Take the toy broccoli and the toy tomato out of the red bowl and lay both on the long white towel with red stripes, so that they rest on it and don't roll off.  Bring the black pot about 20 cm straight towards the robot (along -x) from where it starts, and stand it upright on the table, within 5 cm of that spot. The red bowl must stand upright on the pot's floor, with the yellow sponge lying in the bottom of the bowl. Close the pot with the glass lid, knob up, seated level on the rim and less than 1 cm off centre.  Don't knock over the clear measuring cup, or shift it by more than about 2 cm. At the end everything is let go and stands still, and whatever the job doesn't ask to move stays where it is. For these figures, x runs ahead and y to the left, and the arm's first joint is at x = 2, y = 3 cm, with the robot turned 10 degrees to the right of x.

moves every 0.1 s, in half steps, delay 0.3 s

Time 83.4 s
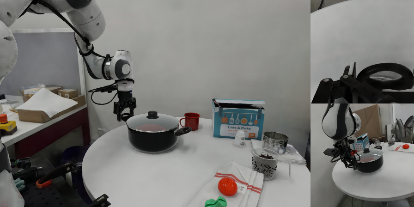C515 R463590500499600499557501582088e431460406

R511494484
R507494486
R502492489
R498492490
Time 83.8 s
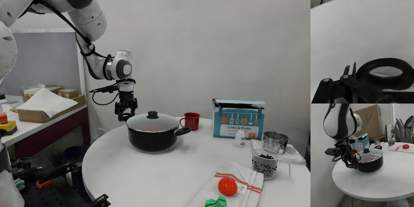C515 R465590500499600499557501582088e432460406

R498492490
R498492490
R498490490
R496490491
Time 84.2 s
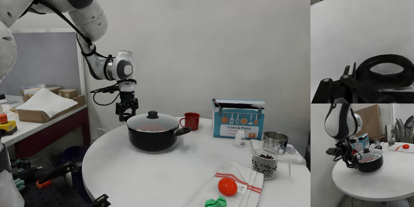C515 R466591499499600499557501582088e432460406

R496488493
R497490495
R497494496
hold
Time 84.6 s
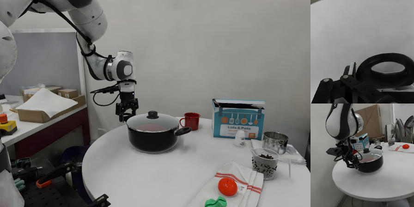C515 R466590499500600500557500582088e432459406

hold
R500504500
R500504500
R500504500
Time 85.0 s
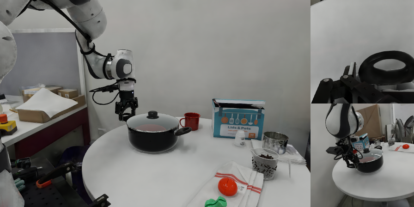C515 R466589498500600500557500582088e432458405

R500504500
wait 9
R500504500500500500460
R500504500500500500460
R500504500500500500460
R500504500500500500460
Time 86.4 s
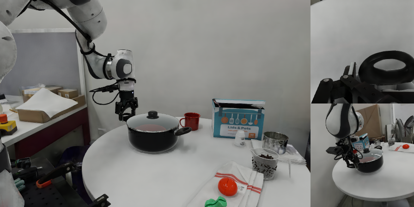C515 R466589498500600500556500583087e432458405

R500504500500500500460
R500504500500500500460
hold
hold
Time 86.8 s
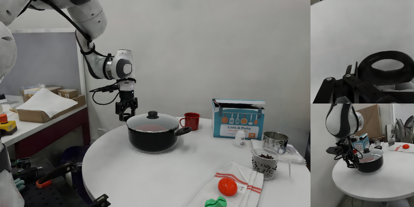C515 R466589498500600500556500583083e432458405

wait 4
R498490498
R495476497
R484472479
R470468461
R453468436
R439470416
R432470401
R426470394
R425470390
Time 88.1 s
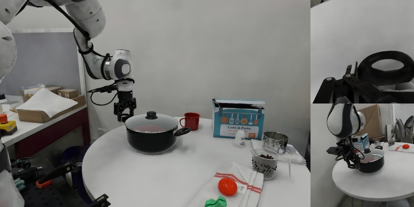C515 R463589495500600501556500583083e432455403

R427470388
R429472388
R431472387
R431472389
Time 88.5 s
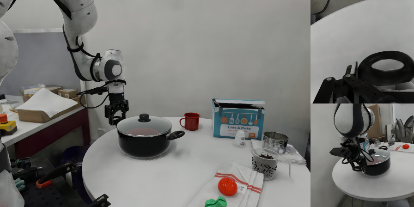C515 R454589484500600501555499584083e428447399

R433472389
R436472394
R439472400
R459472427
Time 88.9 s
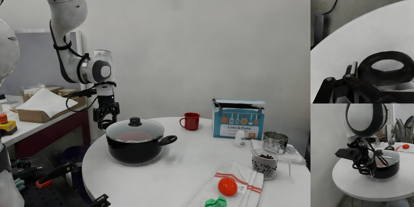C515 R445589472500600501555500584083e424441394

R474472450
R488472472
R497472484
R500472488
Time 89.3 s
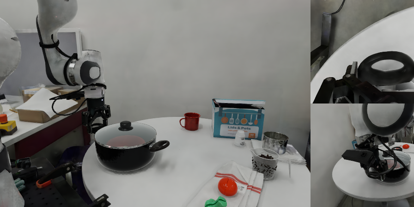C515 R437589460500600500555500584083e421436389

R500472490
R500472492
R501476494
R500480500
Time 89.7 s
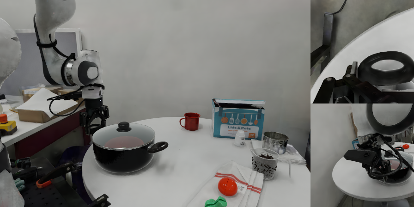C515 R437589458500600500555500584083e421435388

R500486502
R499492504
R497498507
R497502507
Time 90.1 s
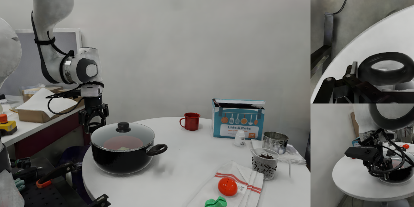C515 R437586457500600500557500582083e420433386

R497502507
R498502509
R498512509
R498520509
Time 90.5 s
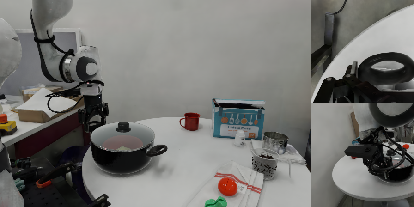C515 R437585457500600500557500582083e420432385

R500526508
R500530508
R500530508
R500528508
R502526508500500500514
R502524508500500500505
R504522507500500500505
R505518507
R505514505
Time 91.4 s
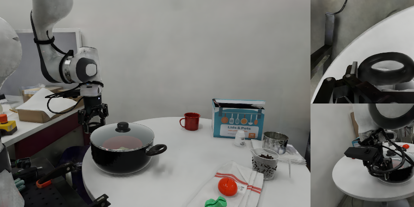C515 R436586457500600499557501582085e420433386

R505510503
R502504502
hold
hold
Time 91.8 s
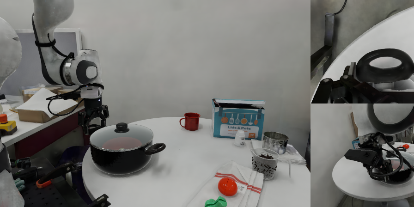C515 R436589457500600499557501582088e420434388

R502498502
R502498502
R502498502
R502498502
R490478510
R479462516
R473428518
R468396514
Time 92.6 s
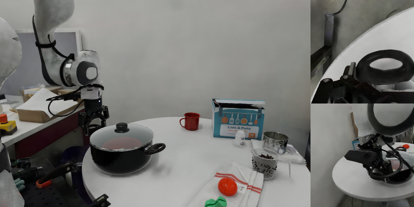C515 R436589458500600499557501582088e420435388

R472380503
R478376492
R488410480496504499500
R495446473495504497500
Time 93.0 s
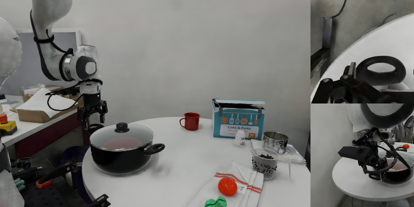C515 R433582463499600502555499583088e419432385

R496478468493504497500
R495494466493504497500
R494498469491504498500
R494496471493504497500
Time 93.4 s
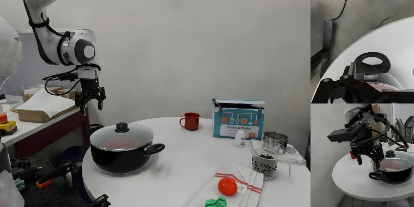C515 R432569465499600503555498583088e418427377

R495494476496504499500
R497492484
R498492490
R501494496
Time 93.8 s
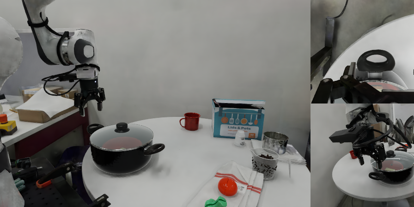C515 R432570463500600501556500583088e418427377

hold
hold
hold
hold
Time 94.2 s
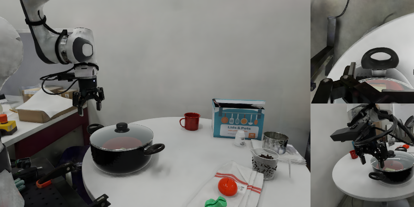C515 R431569461500600500557500582088e417426375

hold
hold
hold
hold
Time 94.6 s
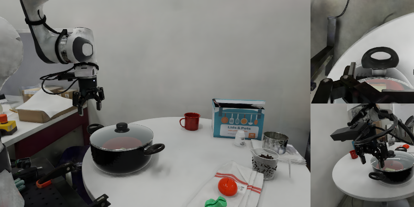C515 R431569461500600500557500582088e417425375

hold
hold
hold
hold
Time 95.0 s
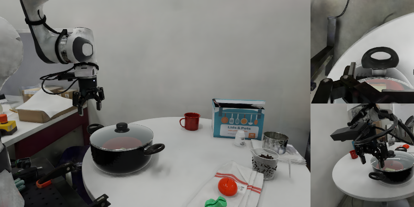C515 R431569461500600500557500582088e417425375

hold
hold
hold
hold
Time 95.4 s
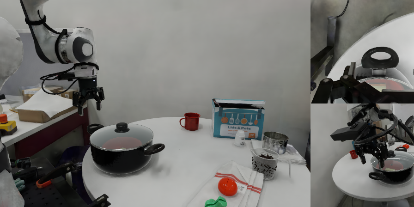C515 R431569461500600500557500582088e417425375

R499500504
R499500504
R499500504
hold
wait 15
done
